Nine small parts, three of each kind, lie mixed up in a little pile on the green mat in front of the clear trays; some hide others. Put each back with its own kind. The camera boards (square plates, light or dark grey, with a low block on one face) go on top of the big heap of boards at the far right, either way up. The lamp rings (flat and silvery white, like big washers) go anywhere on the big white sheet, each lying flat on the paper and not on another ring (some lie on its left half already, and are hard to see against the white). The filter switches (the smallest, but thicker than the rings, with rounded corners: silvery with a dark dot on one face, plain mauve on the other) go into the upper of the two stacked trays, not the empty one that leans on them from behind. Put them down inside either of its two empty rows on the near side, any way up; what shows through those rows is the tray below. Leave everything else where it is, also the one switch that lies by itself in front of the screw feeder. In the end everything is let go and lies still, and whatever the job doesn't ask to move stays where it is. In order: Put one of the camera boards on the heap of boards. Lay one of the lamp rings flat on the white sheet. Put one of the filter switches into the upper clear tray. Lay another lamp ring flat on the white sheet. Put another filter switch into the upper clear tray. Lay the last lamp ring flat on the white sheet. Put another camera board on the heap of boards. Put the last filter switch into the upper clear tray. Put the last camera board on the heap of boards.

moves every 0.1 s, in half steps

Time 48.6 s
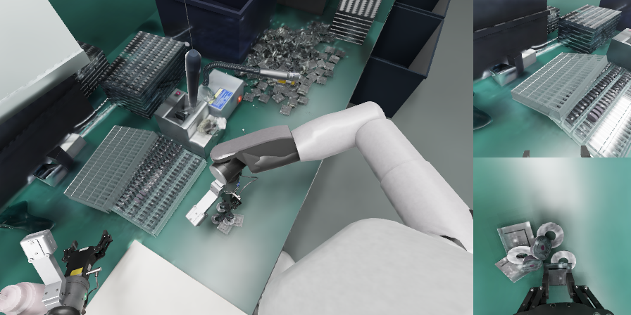C561 R493715324500600500431499572023e568623335 L404680288477559577595497531071e475669184

R502500501500500500491
R501500498498500499491
R501500498498500499491
R500488500
R500476500
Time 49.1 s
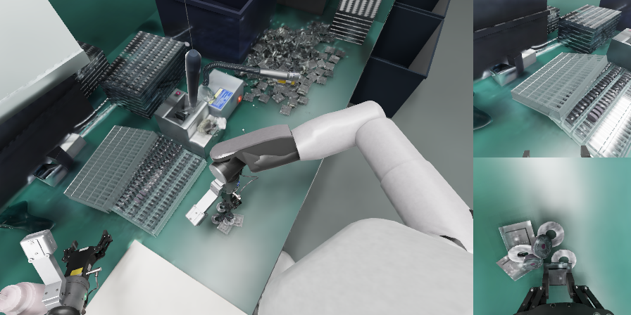C561 R493714324500600500431500572023e568622336 L404680288477559577595497531071e475669184

R499460502
R499452502
R497446503
R499446502
R497466503
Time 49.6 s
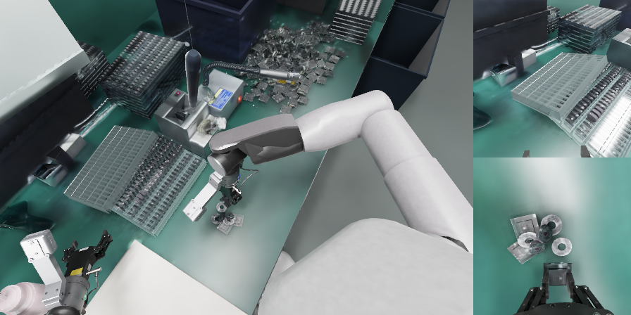C561 R493703324500600500431500572023e569616337 L404680288477559577595497531071e475669184

R497486503e497480503
Re497486503
hold
hold
hold
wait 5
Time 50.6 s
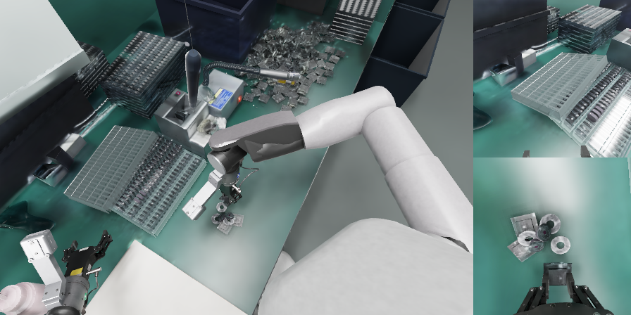C561 R493702324500600500431500572023e569614338 L404680288477559577595497531071e474668183

R508500509504506501490 L504502501497504503473
R516500515507512501490 L510504503495506506473
R532498531509522502490 L519506508489512514482
R541498541512530502490 L527508512486518520500
R550498549513536503490 L534508515484522523500
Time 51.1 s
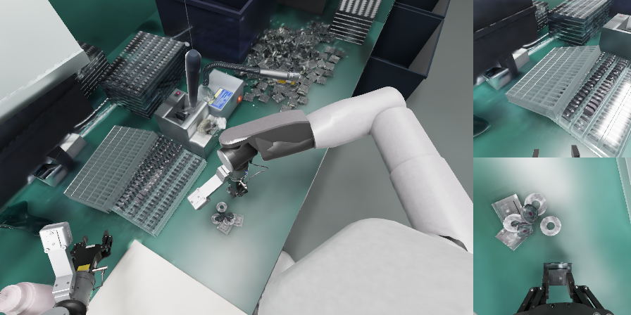C561 R499701331499600509445492583023e575614338 L408681290477562575597510521045e471666180

R552500547512536504490 L540512514480524525500
R555500550513536506490 L540512517480528525500
R560492569519540505490e528410507 L539512516480528525500
R566488580523544506490e542434503 L537510515480528525500
R569488580522546508490e554466497 L540510517481530523500
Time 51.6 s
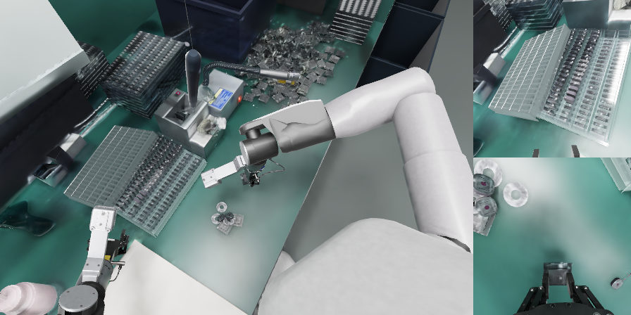C561 R510701343498598520474480594023e584604339 L417684293479570568594532495045e460660176

R565492569519542508490 L540510517481530523500
R558496558515538510490 L539510516481530523500
R554500547513536513490 L539508516482530522500
R556502548513536513490e554502487 L537508518482530522500
R554502547513534513490e546488488 L537508518482532522500
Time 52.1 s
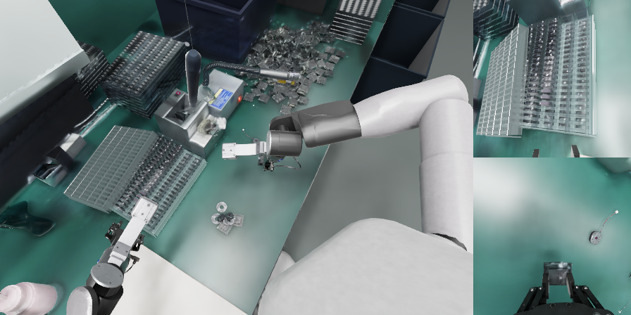C561 R524700358496594535509466594023e599606337 L426687297482577561582547466045e447653178

R554496554514534511490 L539508516482532522500
R554494554514534514490 L536510516482532519500
R553498551513534516490 L537510518482532519500
R556500548512534517490 L533508517484532520500e468482539
R556500548512534517490 L536508516483534517500
